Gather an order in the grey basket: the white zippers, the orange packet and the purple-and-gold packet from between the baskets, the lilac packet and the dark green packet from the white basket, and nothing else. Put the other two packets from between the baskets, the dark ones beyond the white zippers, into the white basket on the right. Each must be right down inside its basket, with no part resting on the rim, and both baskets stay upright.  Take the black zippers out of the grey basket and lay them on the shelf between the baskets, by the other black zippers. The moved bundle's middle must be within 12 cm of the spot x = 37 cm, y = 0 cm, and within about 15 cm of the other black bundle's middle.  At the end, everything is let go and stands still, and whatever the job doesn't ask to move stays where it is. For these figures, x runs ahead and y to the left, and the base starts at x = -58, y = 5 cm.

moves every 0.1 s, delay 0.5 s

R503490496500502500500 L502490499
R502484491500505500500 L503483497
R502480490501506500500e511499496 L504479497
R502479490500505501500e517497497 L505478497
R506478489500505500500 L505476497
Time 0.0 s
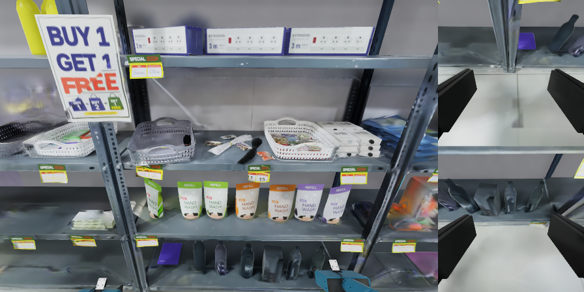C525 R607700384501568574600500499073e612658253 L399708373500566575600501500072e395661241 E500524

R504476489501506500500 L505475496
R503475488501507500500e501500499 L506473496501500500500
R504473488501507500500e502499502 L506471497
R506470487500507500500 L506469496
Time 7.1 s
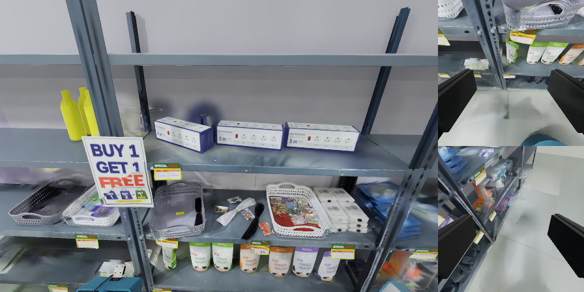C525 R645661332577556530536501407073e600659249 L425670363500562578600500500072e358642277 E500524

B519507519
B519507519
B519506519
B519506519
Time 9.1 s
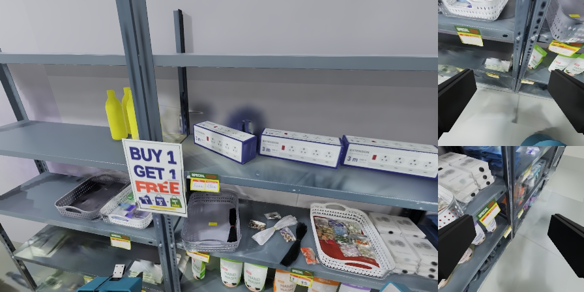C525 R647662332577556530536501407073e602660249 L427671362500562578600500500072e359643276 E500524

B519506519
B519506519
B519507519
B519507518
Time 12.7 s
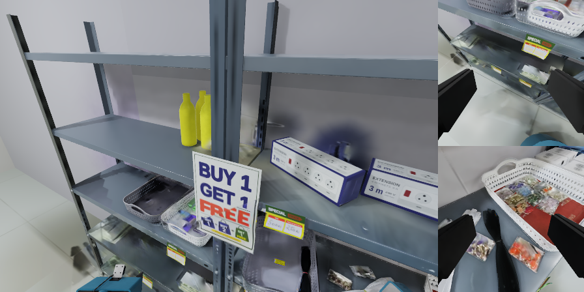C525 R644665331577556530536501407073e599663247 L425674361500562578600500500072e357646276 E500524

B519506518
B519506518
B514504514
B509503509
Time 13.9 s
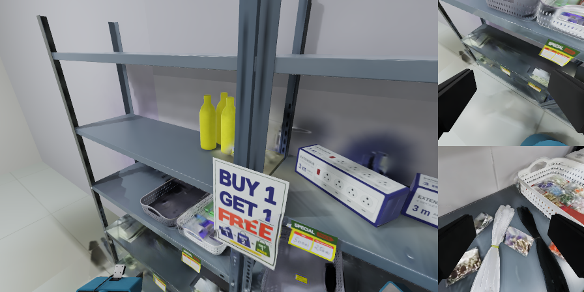C524 R645660328578556529534501406073e599659246 L426670363502562578600500498072e357642279 E498527

E366517
E438501
E485500
hold
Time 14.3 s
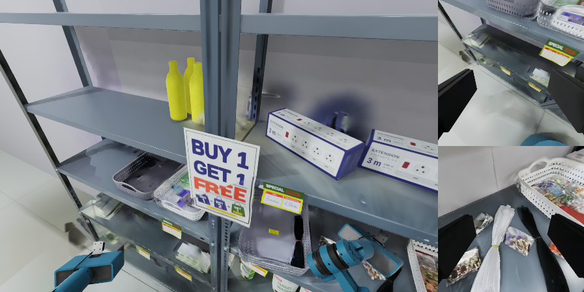C533 R630662346573556540548501412073e598660258 L409671347490562578599500513072e353643254 E487534

hold
R500505502499495500500
R501511504498489500500
R503513504497488500500
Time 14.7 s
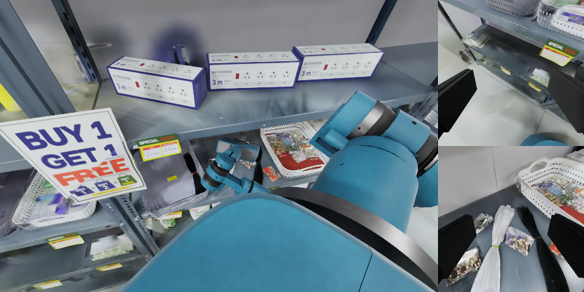C546 R526655404529556578593501464073e560654315 L357665262442562553567500574072e375636154 E451546

R504512504498487500495
R504512505499486500495
R504513504499485499495
R504513504499484499500
R504513505499484499495
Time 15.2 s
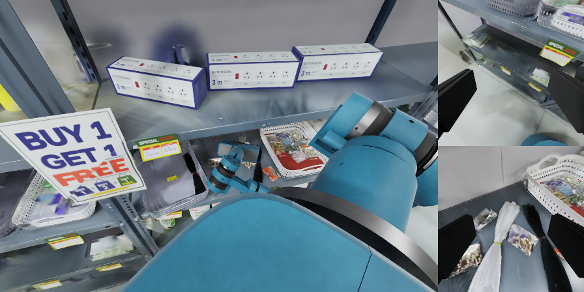C546 R525659405519558579597501476073e567654314 L357665261442562552567500574072e375636154 E451546

R505512505498485499500
R505512504497485499495
R505512504497486499500e535485507
R505507503498492499500e520491503
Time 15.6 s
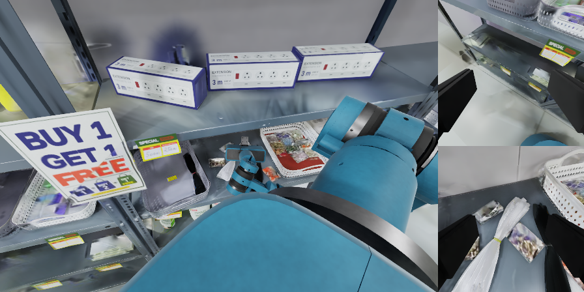C546 R525665407500559581600501500067e584652314 L357665261442562552567500574072e375636154 E451546

R503506503496493498500
R502508503495490498500
R503506504496492498500
R504507503495493497500
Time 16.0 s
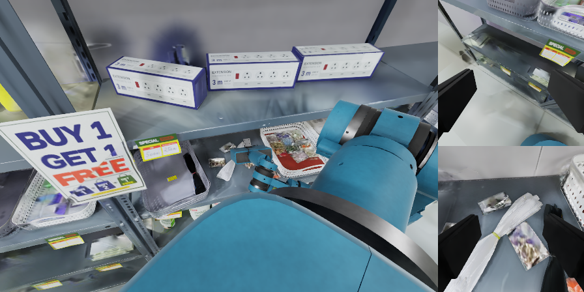C546 R526670409482562576598501522061e600647317 L357665261442562552567500574072e375636154 E451546

R502506502494493498500
R503505503495493498500
R503504503496494498500
R503503503496495497500
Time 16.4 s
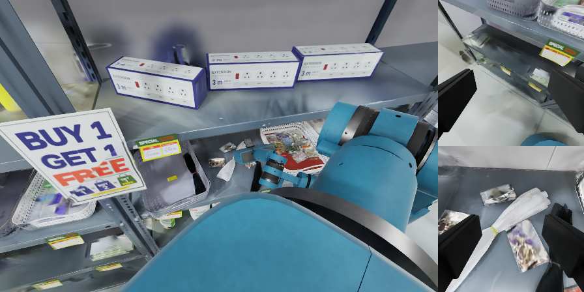C546 R527673410476567570595500532061e608643321 L357665261442562552567500574072e375636154 E451546

R502503502496495497500
R502503502497495498500
R502503502498496498500
R502503502498496498500
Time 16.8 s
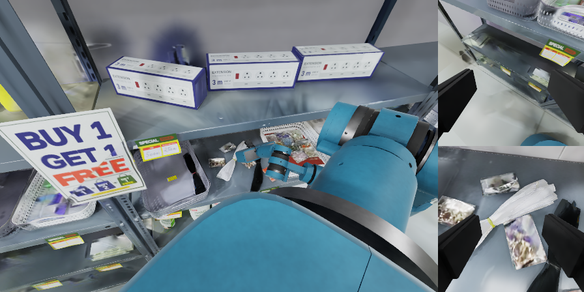C546 R528676410471574561590501543061e614638328 L357665261442562552567500574072e375636154 E451546

R501503501497496499500
R501501501498498499500
R502501502499498499500
R501501501499498499500
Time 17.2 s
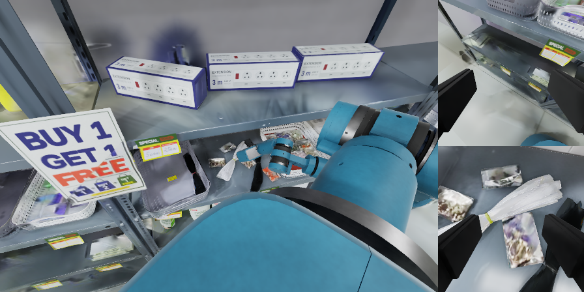C546 R528678411469578555587500549061e617634334 L357665261442562552567500574072e375636154 E451546

R502501501498498498500
R501502500498497498500
R501501501
R501501501499498499500
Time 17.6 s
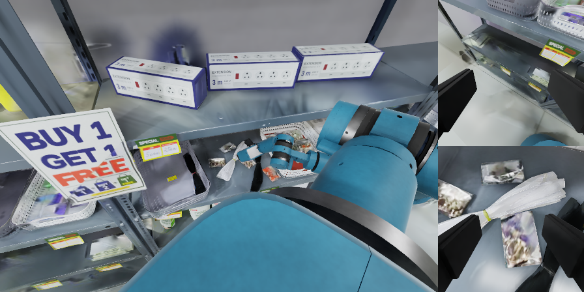C546 R528679411468580551585500552061e618632337 L357665261442562552567500574072e375636154 E451546

R501502501498497499500
R501501501498498499500
R501501501499498499500
R501501501499497499500
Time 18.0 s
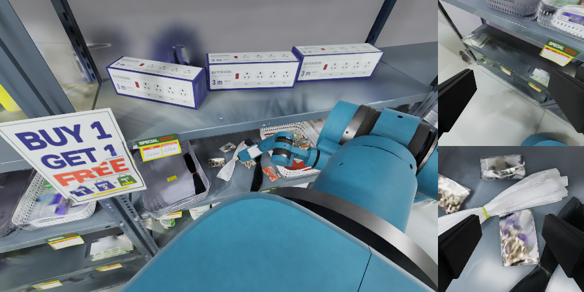C546 R529680411468582548584500555061e619631340 L357665261442562552567500574072e375636154 E451546

R502501501498498498500
R501501501499498499500
hold
hold
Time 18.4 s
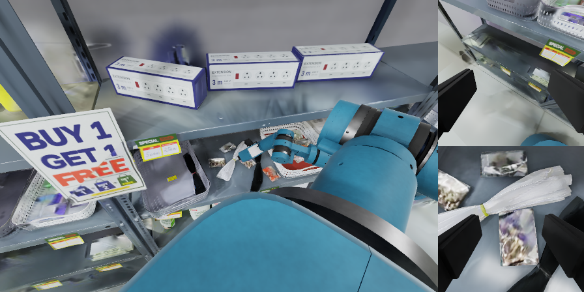C546 R529681411468583545581500558061e620629342 L357665261442562552567500574072e375636154 E451546

hold
hold
R502502500
R503505500
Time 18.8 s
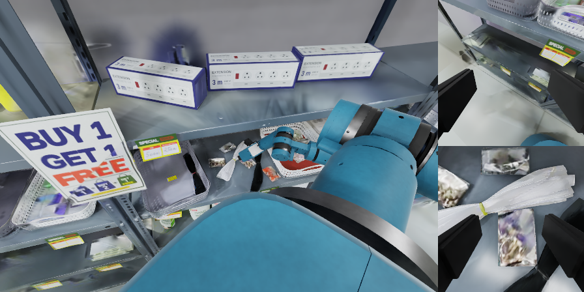C546 R529682412467584543580500561061e620628344 L357665261442562552567500574072e375636154 E451546

R503507500
R503507501
R504506501501499501500
R504506500
R503506499
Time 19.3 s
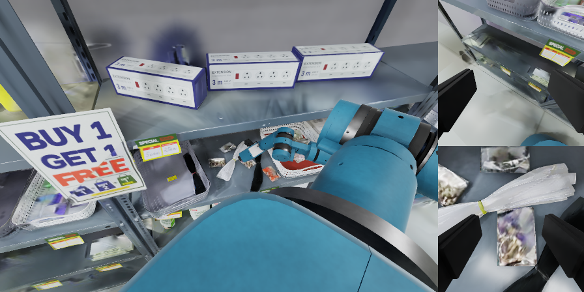C546 R530682412467584543579500561061e621627343 L357665261442562552567500574072e375636154 E451546

R500504500
R500504500
R500504500
R500503500
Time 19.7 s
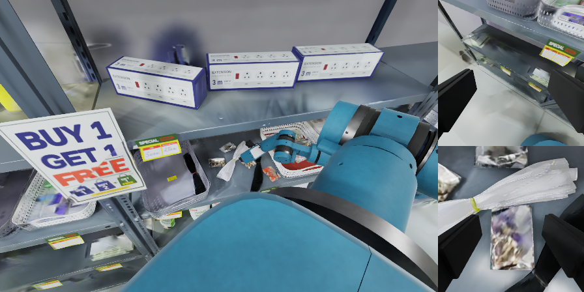C546 R531685412466584543579500561061e622627342 L357665261442562552567500574072e375636154 E451546

R500503500
R500503500
R500503499
R500503500
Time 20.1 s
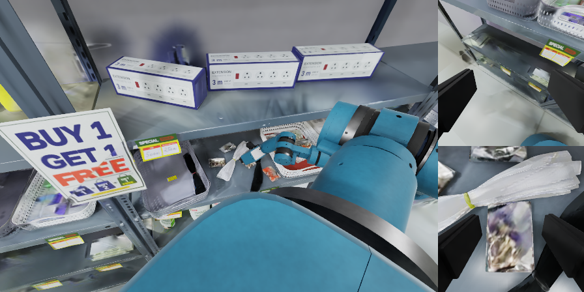C546 R532687412466584543579500561061e622627341 L357665261442562552567500574072e375636154 E451546

R500503500
R500503500
R499503499
R500503499
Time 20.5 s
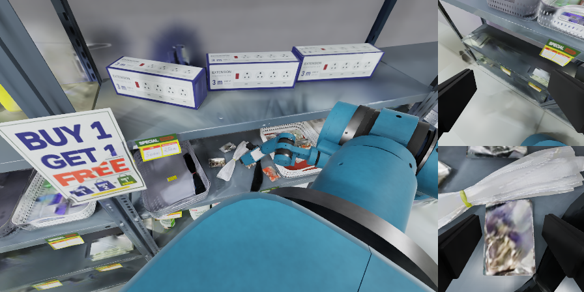C546 R532689412466584543579500561061e622628340 L357665261442562552567500574072e375636154 E451546

R500503500
R500504500
R500500500
R500500500
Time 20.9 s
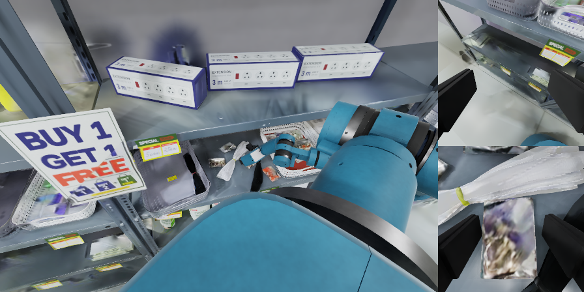C546 R532690412466584543579500561061e622628340 L357665261442562552567500574072e375636154 E451546

R502497501
hold
R500498500
R500498500
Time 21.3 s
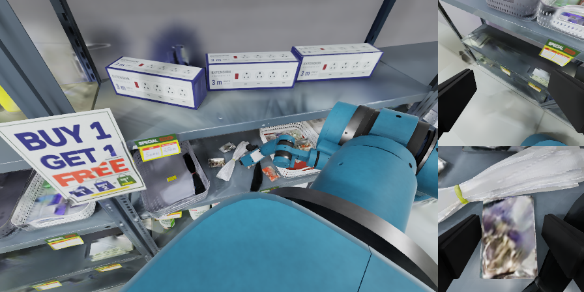C546 R532690412466583544579500561060e622628339 L357665261442562552567500574072e375636154 E451546

R500498500501500500462
R500499500501500500462
R500500500500500500474
R500500500500500500480
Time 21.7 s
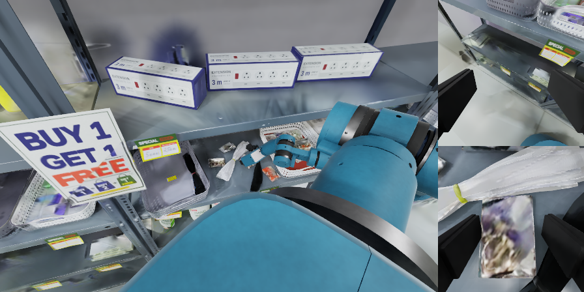C546 R532690412466584543579500562060e622628340 L357665261442562552567500574072e375636154 E451546

R500499500500500500481
R500500500500500500482
R500500500500500500482
R496490500503500503490
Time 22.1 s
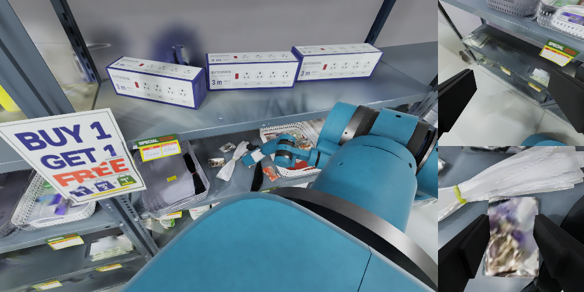C546 R532690413466583544579499562041e622628339 L357665261442562552567500574072e375636154 E451546

R492480501507500506490
R484470499510500509490
R478462497513501511490
R474465495512501510490
R471471493509500508490
R482485496505500504490
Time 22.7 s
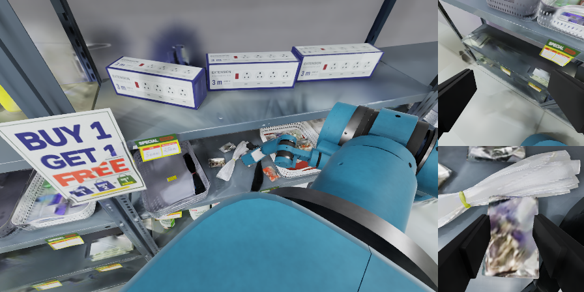C546 R531685413463579548579499562041e622629336 L357665261442562552567500574072e375636154 E451546

R495497498
hold
hold
hold
